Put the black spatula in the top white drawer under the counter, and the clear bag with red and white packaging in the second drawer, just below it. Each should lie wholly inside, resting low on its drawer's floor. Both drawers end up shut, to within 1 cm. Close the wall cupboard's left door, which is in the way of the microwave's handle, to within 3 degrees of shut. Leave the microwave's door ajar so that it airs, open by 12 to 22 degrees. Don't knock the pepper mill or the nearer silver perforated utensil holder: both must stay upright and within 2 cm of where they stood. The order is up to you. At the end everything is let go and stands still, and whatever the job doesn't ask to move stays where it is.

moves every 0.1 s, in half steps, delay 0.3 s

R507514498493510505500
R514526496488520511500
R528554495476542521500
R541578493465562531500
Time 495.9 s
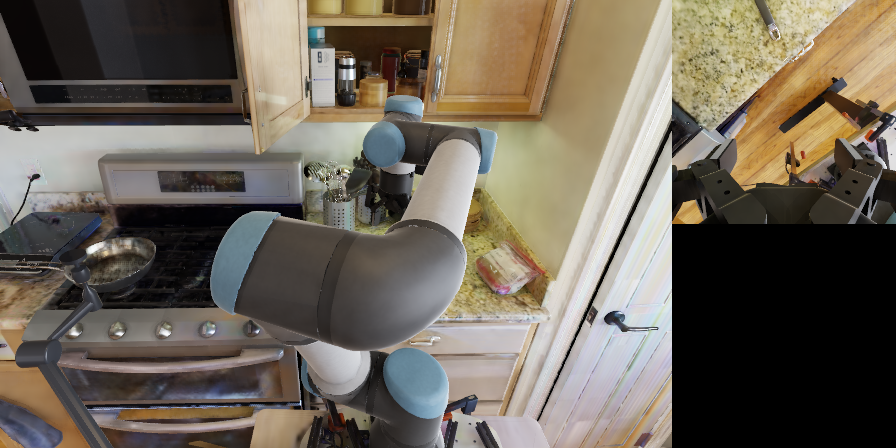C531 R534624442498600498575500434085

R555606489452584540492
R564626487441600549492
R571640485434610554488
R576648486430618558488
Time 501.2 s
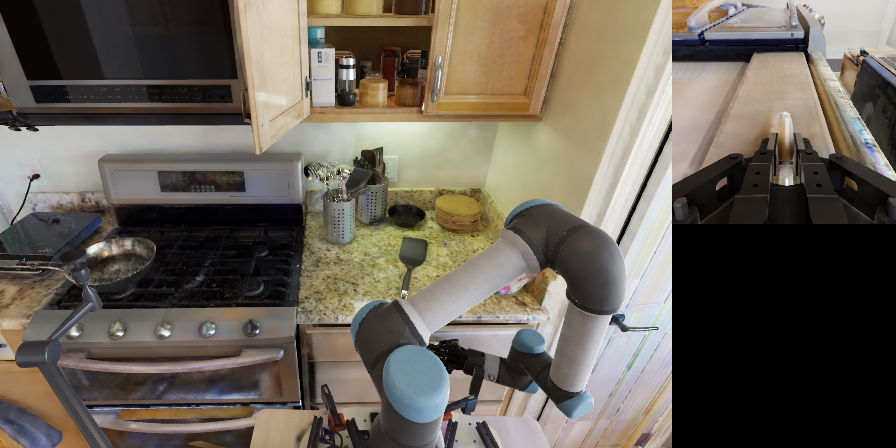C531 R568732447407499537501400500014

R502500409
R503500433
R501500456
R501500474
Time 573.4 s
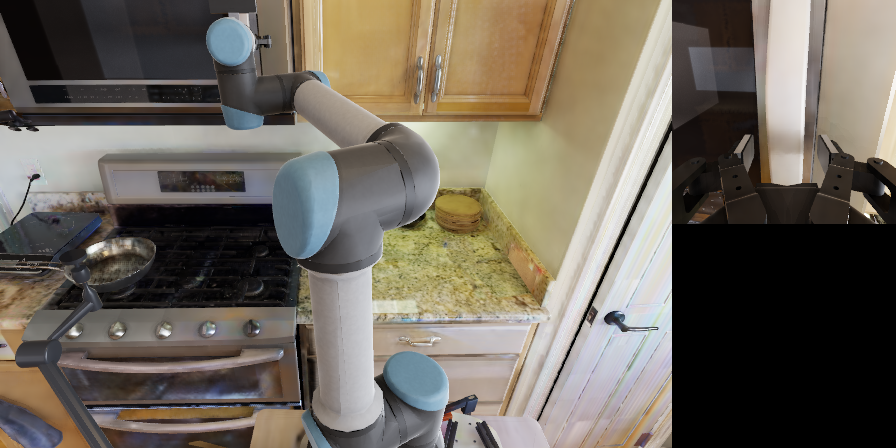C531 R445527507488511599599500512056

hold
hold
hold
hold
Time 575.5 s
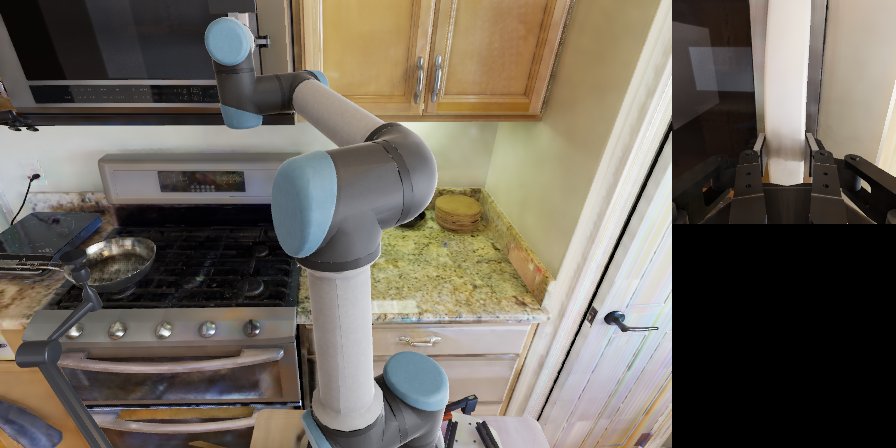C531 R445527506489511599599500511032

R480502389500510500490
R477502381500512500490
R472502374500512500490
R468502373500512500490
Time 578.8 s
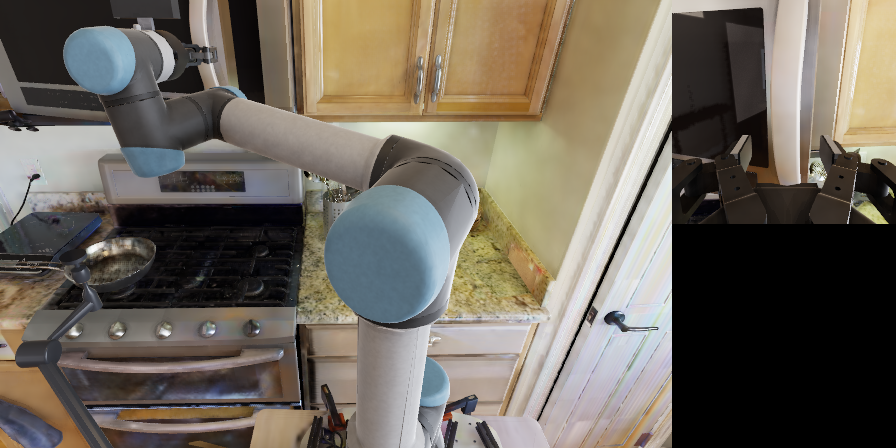C531 R432525448506510599600500494060

hold
hold
hold
hold
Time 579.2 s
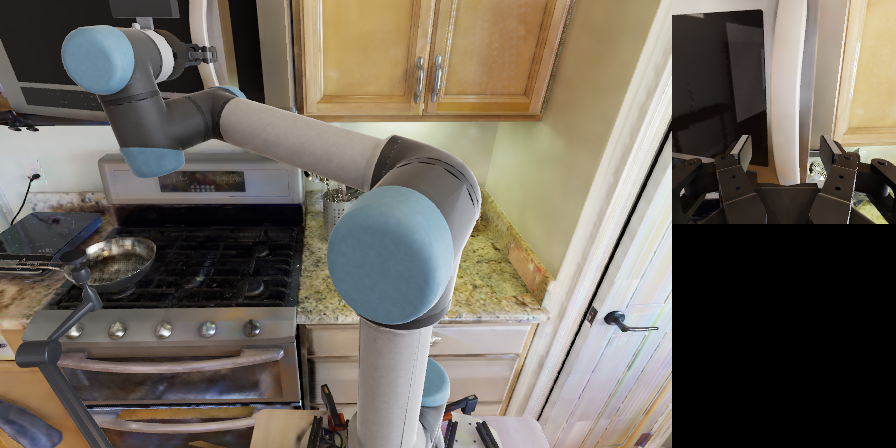C531 R432525447506510599600500494060

hold
hold
hold
hold
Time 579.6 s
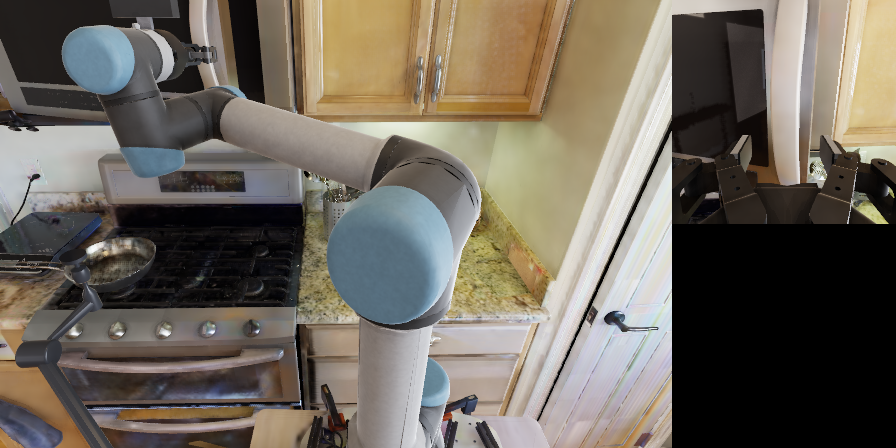C531 R432525447505510599600500495060

hold
hold
hold
hold
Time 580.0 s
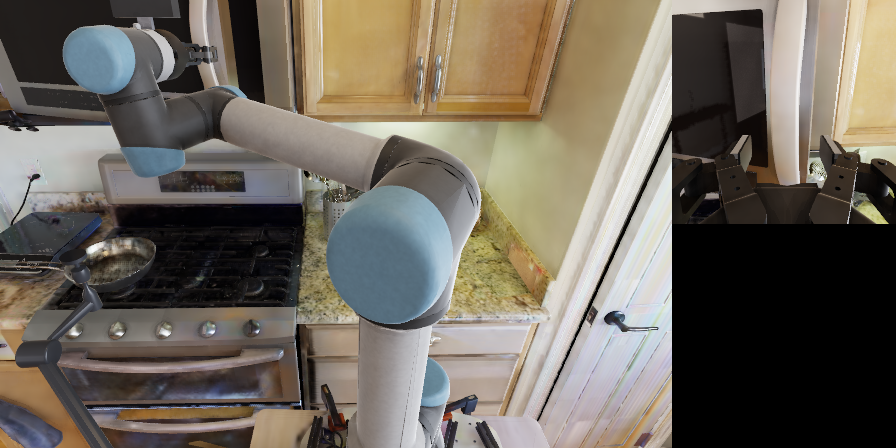C531 R433525447506510599600500494060

hold
hold
hold
hold
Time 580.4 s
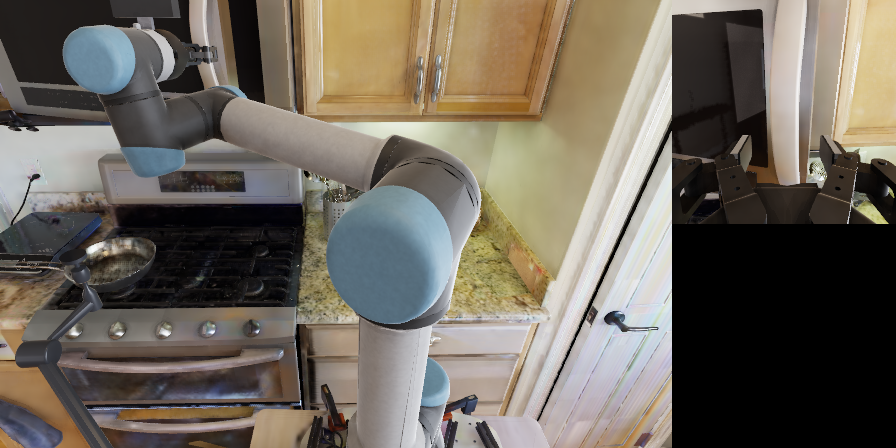C531 R433525447506510599600500494060

done
